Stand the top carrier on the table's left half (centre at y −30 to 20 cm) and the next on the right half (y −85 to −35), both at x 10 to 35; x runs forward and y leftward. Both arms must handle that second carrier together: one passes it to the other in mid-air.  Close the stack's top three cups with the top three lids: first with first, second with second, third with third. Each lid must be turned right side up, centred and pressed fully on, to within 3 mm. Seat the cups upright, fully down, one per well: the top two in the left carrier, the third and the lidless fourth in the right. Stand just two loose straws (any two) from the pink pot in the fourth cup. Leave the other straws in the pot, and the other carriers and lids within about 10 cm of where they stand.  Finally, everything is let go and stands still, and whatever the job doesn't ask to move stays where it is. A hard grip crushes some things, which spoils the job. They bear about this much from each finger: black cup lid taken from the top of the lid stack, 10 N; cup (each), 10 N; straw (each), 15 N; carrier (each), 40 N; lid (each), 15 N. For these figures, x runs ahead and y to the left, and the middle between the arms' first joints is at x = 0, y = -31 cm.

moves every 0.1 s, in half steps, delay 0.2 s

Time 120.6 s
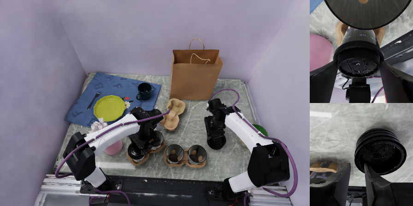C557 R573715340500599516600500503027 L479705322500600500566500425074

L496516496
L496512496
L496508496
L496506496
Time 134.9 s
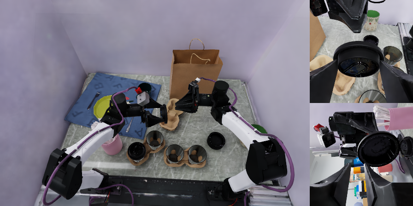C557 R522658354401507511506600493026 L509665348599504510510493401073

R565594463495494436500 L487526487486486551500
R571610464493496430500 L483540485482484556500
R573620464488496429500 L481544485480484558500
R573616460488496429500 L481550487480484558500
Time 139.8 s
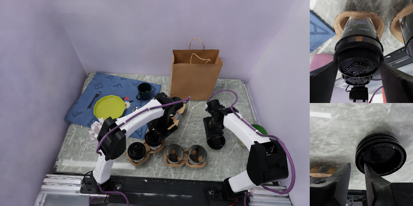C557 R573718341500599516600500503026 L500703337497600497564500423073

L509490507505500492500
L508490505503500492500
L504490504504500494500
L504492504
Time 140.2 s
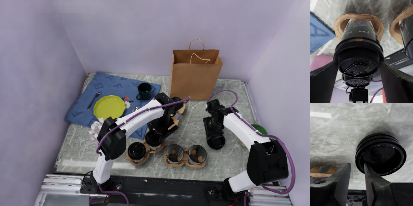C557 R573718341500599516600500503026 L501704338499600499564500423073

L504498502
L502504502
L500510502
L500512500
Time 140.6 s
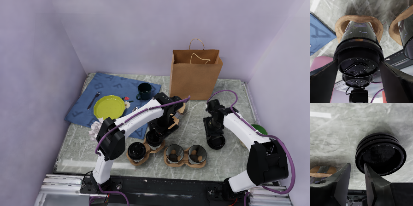C557 R573718341500599516600500503026 L502703338500600500564500423073

L500514500
L500512500
L500512500
L498514500
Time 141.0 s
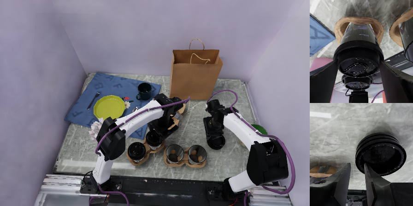C557 R573718341500599516600500503026 L502704338500600500564500423073

L498518498
L498518498
L498516498
L498510500
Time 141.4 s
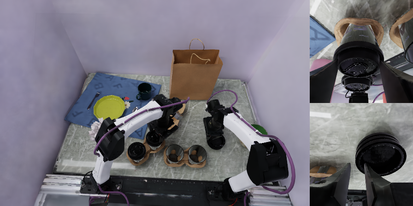C557 R573718341500599516600500503026 L502705338501600501564500423073

L500508500
L500508500
L500508500
L500508500
L500508500
L500508498
L500508498
L500508498
L500506498
L500506498
L500506498
L500506498
L500506498
L500506498
L500506498
R500510500 L500506498
R500518502 L500506498
R500520502 L500506498
R498518506 L502506498
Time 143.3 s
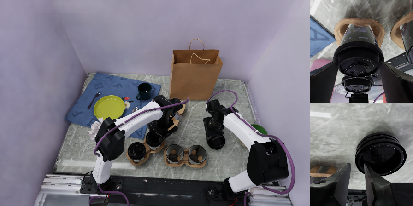C557 R573718340500599516600500503026 L501706338501600501564500423073

R499516510 L502506498
R499516508 L500506498
R498518506 L500506498
R500520504 L500506498
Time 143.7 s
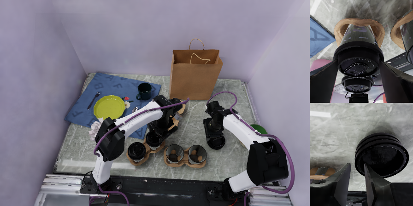C557 R573720340500599516600500503026 L501706338501600501564500423073

R500516504 L500506498
R498512506 L500506498
R499508508 L500506498
R499508508 L502506498
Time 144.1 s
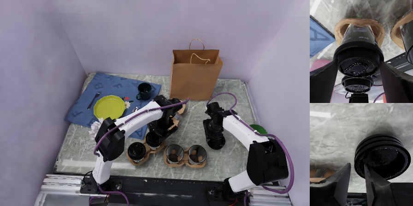C557 R573722339500599516600500503026 L501706338501600501564500423073

R498508506 L502506498
R498508506 L500506498
R498508504 L500506498
R500508502 L500506498
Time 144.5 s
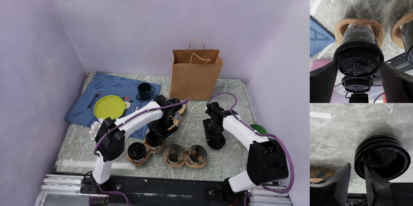C557 R573722340500599517600500503026 L501706338501600501564500423073

R500506500498500500482 L500506498
R500502500498500500482 L500506498
R500502500498500500487 L500506498
L502506498
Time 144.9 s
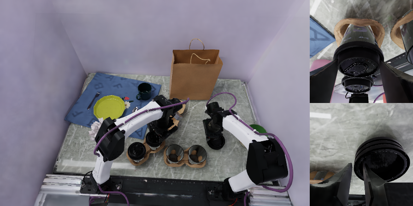C557 R573722340500599517600500503016 L501706338501600501564500423073

L502506498
L500506498
R500490498 L500506498498500500514
R502482496496500500500 L500506498498500500514
R501472490492500501500 L502504498498500500512
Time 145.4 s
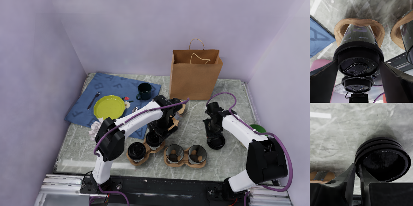C557 R573722340500599516600500503009 L501706338501600501564500423075

R501464486490500501500
R487442489492500507500 L496484494496500502500
R475422492495498514500 L491468491494500506500
R456408497496498530500 L500450498498502500500
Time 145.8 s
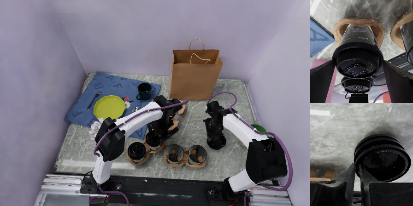C557 R573721340500599513600499503009 L501707338500600500564500423086

R444400498495500541500 L512434505503504492500
R434398497494500551500 L515410511512508475500
R429398494492500555500 L515396513519512462500
R423400492493500559500 L503392510522516454500
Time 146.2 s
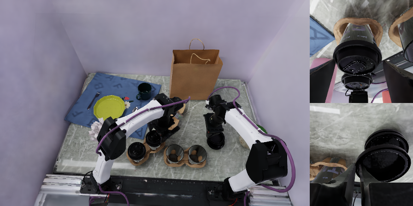C557 R568710342488598513599511503009 L503704338501600499563499423086

R421402492491502559500 L497384512528518444500
R417404496491502561500 L487392513528518442500
R416402501489502563500 L489406515528520442500
R414402503491502565500 L497416518528522442500
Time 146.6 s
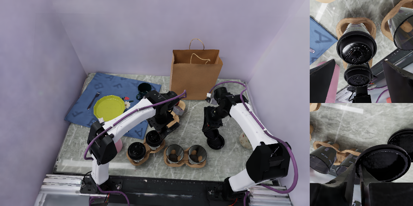C557 R559698344465593512594535502009 L503693338519598505558493419086

R412400505491502567500 L501420518529522440500
R410400505493502567500 L507416517531522439500
R408398509493502569500 L509412517533522437500
R428418508496500552500 L515422517528520450500
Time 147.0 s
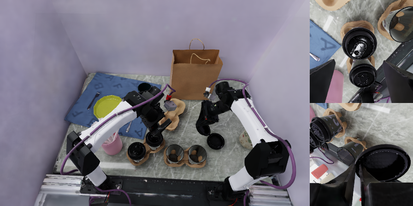C557 R549687346442581510581558500009 L499685339542590511550487415086

R427416516500500554500 L515424517528520450500
R423410522502500556500 L517426517528520450500
R431418517506498550500 L513438511525516456500
R423418516504496552500 L511426511530516451500
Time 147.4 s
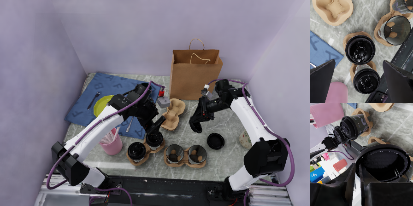C557 R541680348426566510566575494009 L499679341561578515542485410086

R419418512504494554500 L515418513534518445500
R410416509501494560500 L513414515537520441500
R406418501499492562500 L514410519539520437500
R407406497501492566500 L519406517541522437500
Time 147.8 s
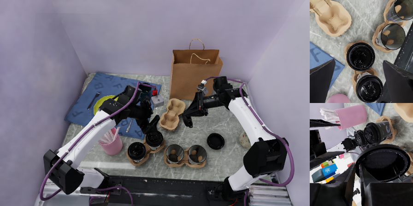C557 R532672353414550512549587494009 L498676342574565517535483408086

R413390495507492566500 L519408515541522439500
R435386491514492555500 L519414511536518449500
R443390484514490551500 L515418507534516453500
R450406478514490545500 L512422505531514457500
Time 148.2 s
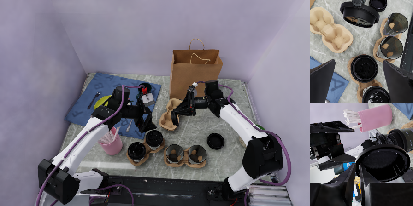C557 R519671355405528511527595485009 L499671345589543518526486404086

R452426472509488539500 L506430502529512460500
R462436471508488531500 L504434502526510468500
R476444478510490521500 L504442502525510466500
R488460481509492513500 L502448502525510464500
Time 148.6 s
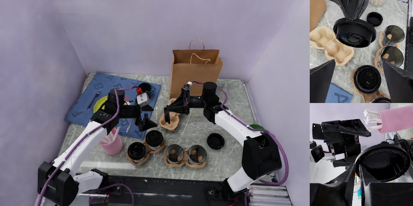C557 R512664355401510510509599486009 L500668346595527516520490403086

R493472483507494508500 L504456502521508466500
R493480483506494506500 L510452501520508470500
R492484481504494504500 L518442501522508474500
R493488483504494504500 L518450503520506478500
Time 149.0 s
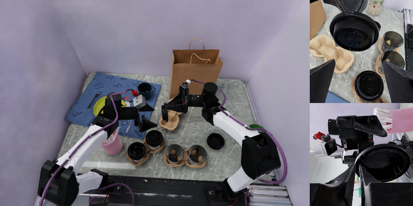C557 R511659355401504510503599488009 L500669346598515514516491402086

R497490486504496502500 L520464500515506481500
R499492492 L514468501511504485500
R502492496 L510466497511504489500
R502492496 L506464496511502491500
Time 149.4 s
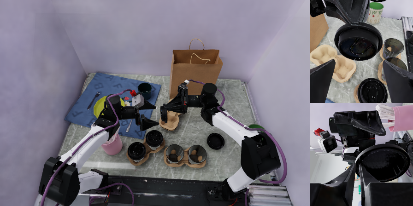C557 R510659353400503507502599489009 L502667348599506513514494401086

R502492498 L506466494509502493500
R502492498 L504470494509502493500
R502494498 L504472494508502495500
R502494498 L504474494508502495500
